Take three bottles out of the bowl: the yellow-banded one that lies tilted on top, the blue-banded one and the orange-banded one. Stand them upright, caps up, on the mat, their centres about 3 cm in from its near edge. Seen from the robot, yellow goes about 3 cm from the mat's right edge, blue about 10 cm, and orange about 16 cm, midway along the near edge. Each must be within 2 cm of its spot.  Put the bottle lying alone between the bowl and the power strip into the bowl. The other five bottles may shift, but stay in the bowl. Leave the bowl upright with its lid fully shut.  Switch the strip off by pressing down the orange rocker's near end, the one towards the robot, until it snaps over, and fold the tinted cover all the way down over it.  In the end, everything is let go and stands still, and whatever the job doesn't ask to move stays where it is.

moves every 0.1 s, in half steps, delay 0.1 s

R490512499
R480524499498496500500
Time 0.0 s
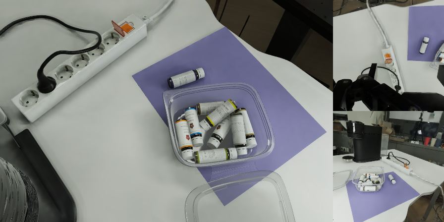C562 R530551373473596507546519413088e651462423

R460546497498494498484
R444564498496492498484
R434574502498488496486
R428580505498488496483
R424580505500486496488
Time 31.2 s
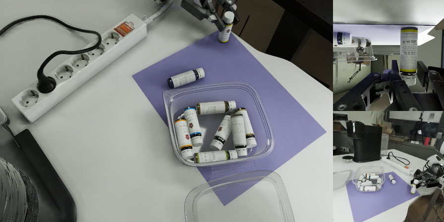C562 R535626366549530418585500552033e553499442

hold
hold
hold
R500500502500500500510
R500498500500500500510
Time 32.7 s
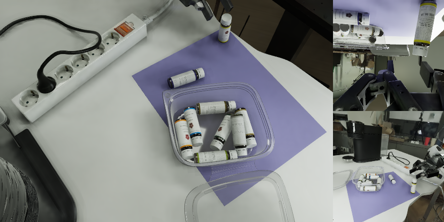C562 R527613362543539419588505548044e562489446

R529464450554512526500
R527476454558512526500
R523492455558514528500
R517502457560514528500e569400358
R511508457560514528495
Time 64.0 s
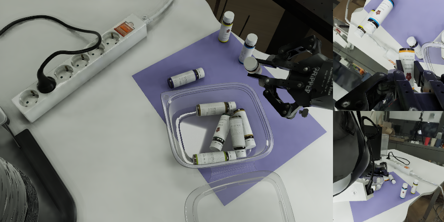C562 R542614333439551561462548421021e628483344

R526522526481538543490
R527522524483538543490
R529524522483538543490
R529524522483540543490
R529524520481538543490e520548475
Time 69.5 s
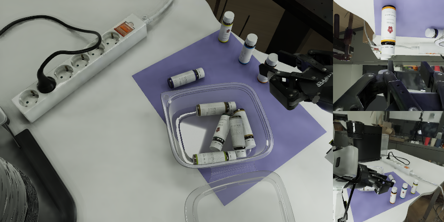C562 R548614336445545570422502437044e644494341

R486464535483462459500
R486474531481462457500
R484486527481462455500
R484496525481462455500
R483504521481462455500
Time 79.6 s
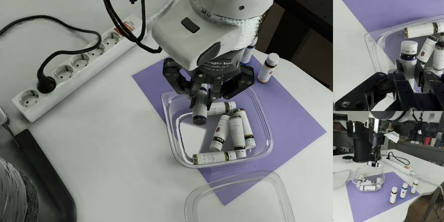C562 R514616313493600495600507498022e572471381

R493542484503442512490
R493552486501444512490
R493560488499452510490
R495562488499462508490
R495546486498472506490
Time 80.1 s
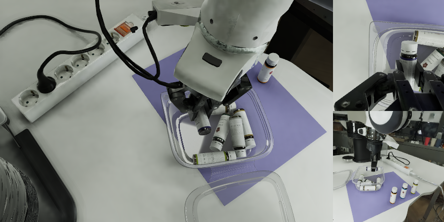C562 R514625312488599496596512526022e568476377

R493540486498480504490
R493532484496486504490
R493530486496490504490
R495526486496490502490
R497524486496492502490
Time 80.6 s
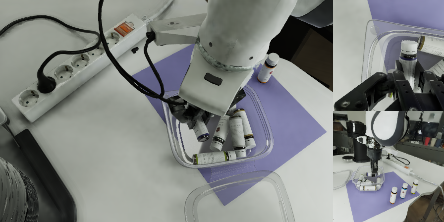C562 R514632312488599496594513532022e565480374

R497520486496494502490
R495518486496494502490
R497516486496494502490
R497514486494494504490
R497510486494496504490
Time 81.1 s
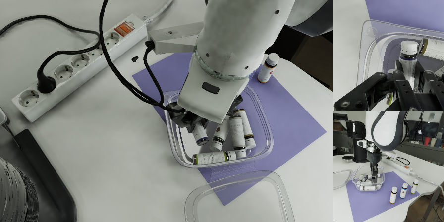C562 R514636312488599496594513533022e563483372

R499504486496496502490
R499500486
R499496486
R499496488
R501496488
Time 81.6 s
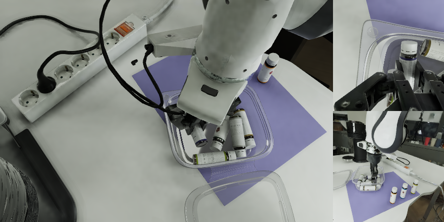C562 R513637312488599496593513533022e563484371

R503496490
R503498492
R502498494
hold
hold
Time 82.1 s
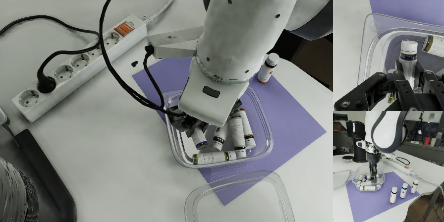C562 R513637310487599494593514534022e563484371

hold
hold
R502500502498500500514
R502500502498500500509
R502500502500500500512
R502500506500500500506
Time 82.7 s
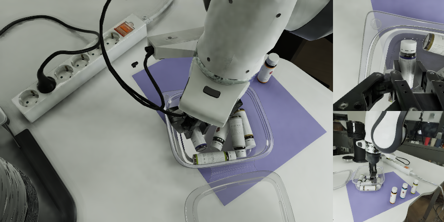C562 R513637310487599493593514534031e563484371

R502492506
R502482506
R502448506
R502414506
R508398505508490501500
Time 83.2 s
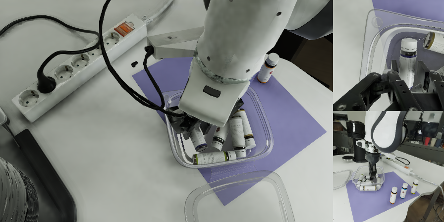C562 R513634308487599492593515534034e564482372

R515394509518482501500
R528414506526472500500
R536434502532466500500
R538450498534462500500
R534460494534458500500
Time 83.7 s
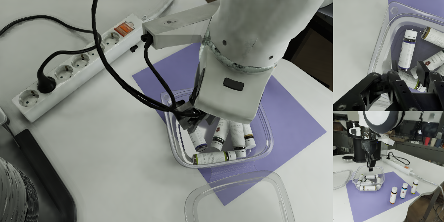C562 R516620307486599502585512552034e570475375

R527462488536456502500
R521462485536456502500
R519462485536456504500
R519462483536456504500
R519464483536454504500
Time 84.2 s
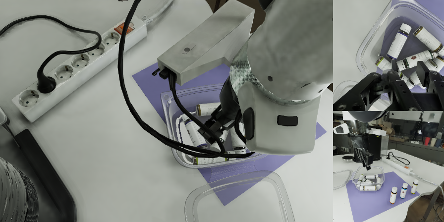C562 R522616304482597517567500575034e574474371

R521466481536454504500
R521470477536454504500
R524474475536456504500
R526480472536456504500
R528486470536456502500
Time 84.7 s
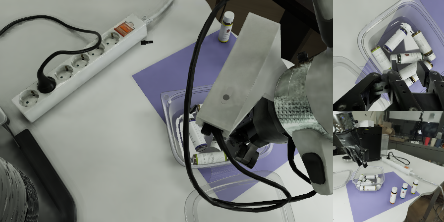C562 R527612300472591529542484589034e578475366

R530492468538456502500
R530496466538456502500
R530500464536456502505
R532502462536456502505
R534502462536456502505
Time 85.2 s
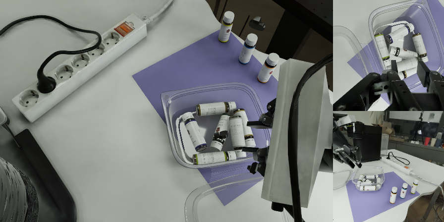C562 R534611295460584538515466593039e582478359

R534502462536456502500
R537502460536456504500
R537502460536456504500
R537502460538456504500e515540455
R539502460538456504500e517540455
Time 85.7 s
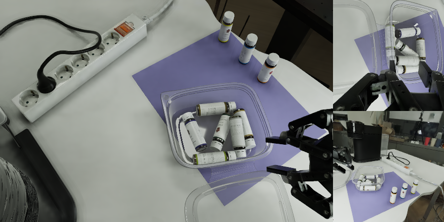C562 R541613289448575540492449586040e585482352

R537504460536458504506
R537504460536458502506
R537504460536458504505
R539502460538458504500
R539502460538456504500
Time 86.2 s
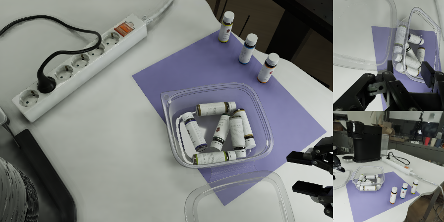C562 R549615282434565536469432566047e589488345

R539502460538456504500
R532508464536456504500
R524512469536458506500
R511522479536458506500
R499530488538458506500
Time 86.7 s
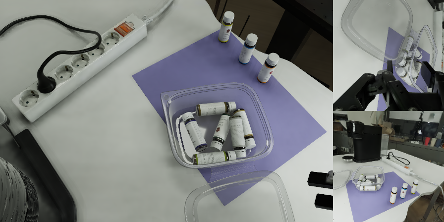C562 R556618276423557527454420539047e593492340

R488540495536458506500
R482544503534462506500
R486532505526472506500
R490530503518482503500
R494524500510490501500
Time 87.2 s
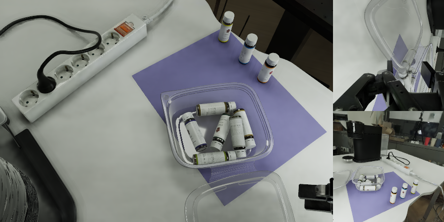C562 R554625276416551520451414516047e594497337

R496522498506494500500
R496518498504496500500
R496518496
R496518494
R494518494
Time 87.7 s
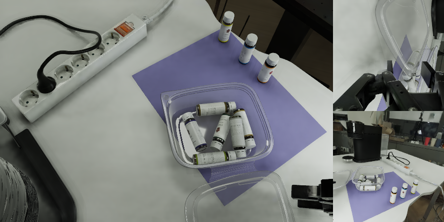C562 R553630277416551518450414511047e593500336

R495520492502498502500
R497514490
R499510490
R499504490
R499500490
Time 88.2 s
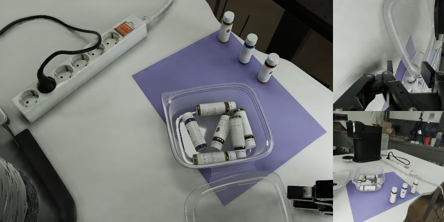C562 R553632277416551518450414510047e593501335

R499500490
R499500490
R499500492
R500502496
hold
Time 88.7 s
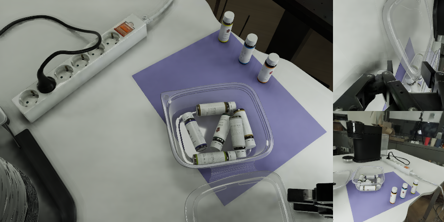C562 R552632276415550518451413510047e594502335

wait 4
R498500502
R494500500
R486502497
R478502495
R474502494
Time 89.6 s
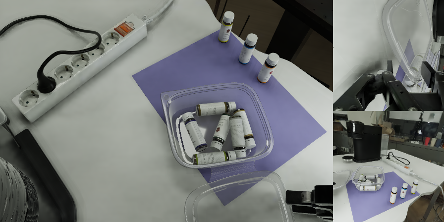C562 R551632275415550518451413510047e594503335

R472504494
R474504496
R478504497
R484504499
R490502499
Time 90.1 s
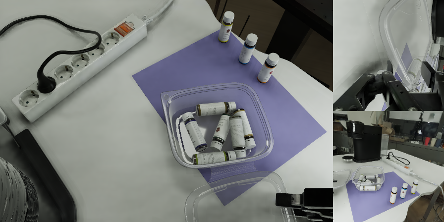C562 R547632274415550518451413511047e593503335

R494500500
R496496500
R496488498492506499500
R498480496486510501500
R498470496472518504500
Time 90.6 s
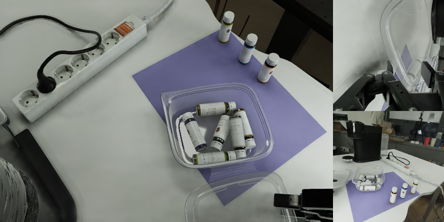C562 R546632274415550518452413511047e593503335

R502462498459526507500
R504454506451530509500
R507448510449532509500
R507444516447532511500
R508442525447534511500
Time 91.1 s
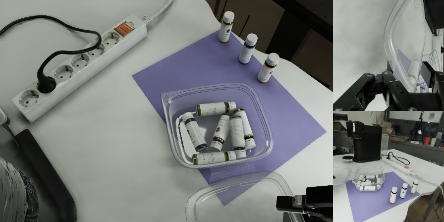C562 R546626270415550518460418541047e593500336

R508442533447534511500
R510442539449534511500
R507442543449532511500
R507442547447532511500
R505442552447532511500
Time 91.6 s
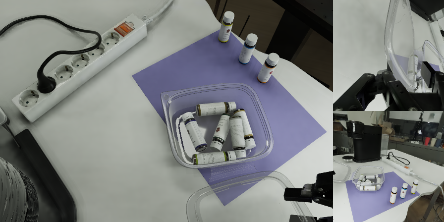C562 R546619271415550518474431567047e594495338

R504444556447532511500
R502446560447532511500
R502450562447532509500
R502454566445532509500
R500458568445532509500
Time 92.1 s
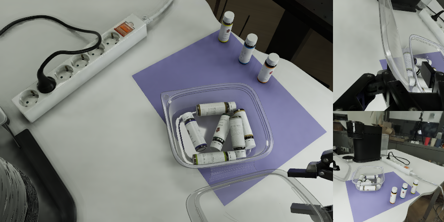C562 R544611277415549518494456590047e595487343

R497462574445532509500
R495464576445532509500
R493470580447532511500
R491474584447532511500
R488480587445530511500
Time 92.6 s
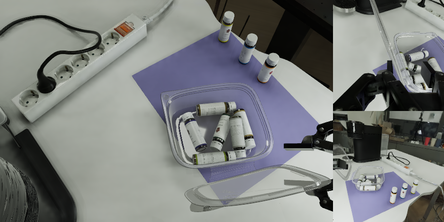C562 R543607285415550519512483598047e595481348

R486486589445530511500
R482492589445530513505
R481496585445528515505
R479506581445526515507
R481512577447524515500
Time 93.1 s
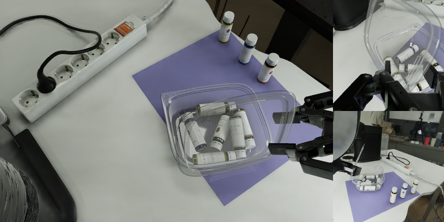C562 R540608298416550521532514594052e595477353

R486506559459518511500
R489506551465514510500
R491506542467512510500
R492508538469512508500
R492508536471510508500
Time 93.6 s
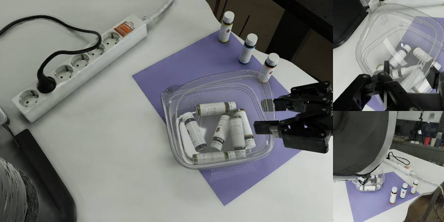C562 R537613307416550521542536583055e593476354

R492506530478508507500
R492508526480506507505
R494510524482506505505
R494512524482504505500
R494514524482504505500
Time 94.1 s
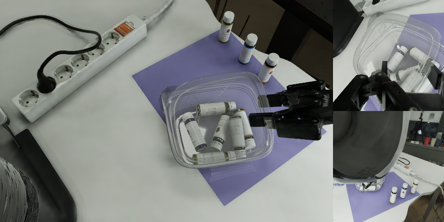C562 R536615310416550521545545577061e593477354

R495512522484504505500
R497508518488502503500
R497504514492502501500
R497500510492500501500
R497500510492500501500
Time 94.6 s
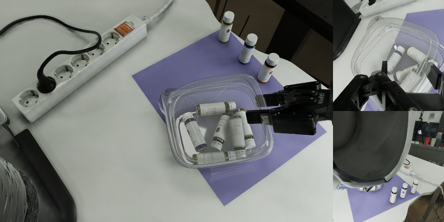C562 R536616312416550520546548574061e592477353

R497498510494500502500
R497498510
R500496506
R502496502
R504494500
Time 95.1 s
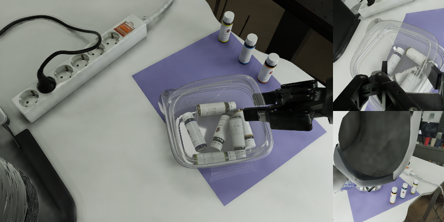C562 R535617313416550519546550573061e591477354

R504494498
R502492498
R500492500
R498494502
R498496502
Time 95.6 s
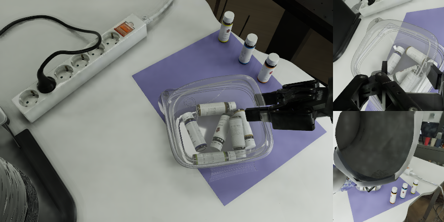C562 R536616313415550519546551573061e591477354

hold
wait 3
R504500502
R508500503
R520500505
R528500506
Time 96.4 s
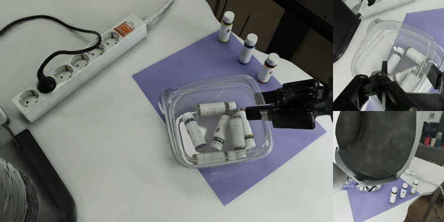C562 R536616313415550519546551573061e592476354

R536498506
R538496508
R539486511500502498500
R539474513500504494500
R537454514503504484511
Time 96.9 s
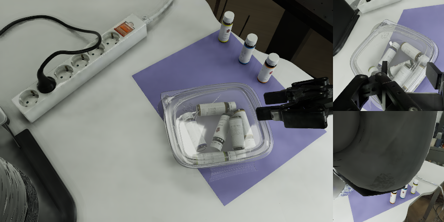C562 R542617314416552517546549574061e593474357

R537440512506504474511
R533422512510502463518
R529410512513502455509
R525410512511500455514
R523416512509500458507
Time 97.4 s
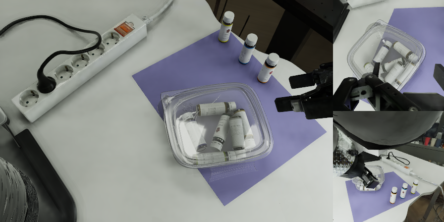C562 R547605315429566522556536575081e598465367

R521438509506498468508
R521460509506498476500
R520482505505498484500
R518496503503500488500
R514502499503500492500
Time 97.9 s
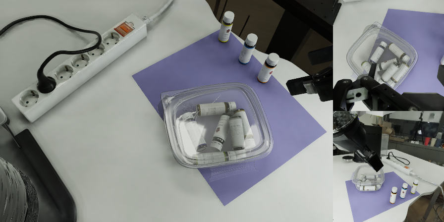C562 R548596316436574523559527576088e604459378

R512504499503500492500
R510504497503500492500
R510504497501500492500
R508502495
R504500494
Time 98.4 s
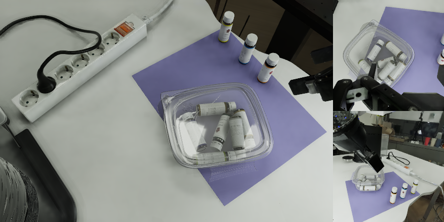C562 R549597316438575524560525576088e604458378

R500498496
hold
hold
hold
hold
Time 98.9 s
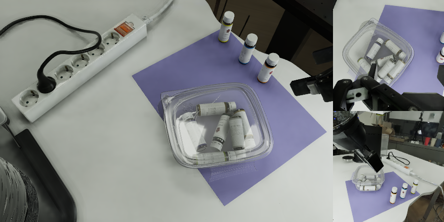C562 R550597316439576524560525576088e604458379

hold
hold
hold
hold
hold
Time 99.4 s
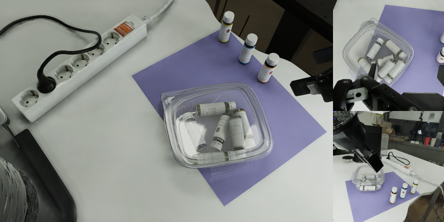C562 R550597316439576524560525576088e604458379

hold
hold
hold
hold
hold
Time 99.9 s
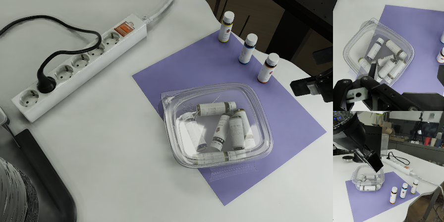C562 R550597316439576523560525576088e604458379

done
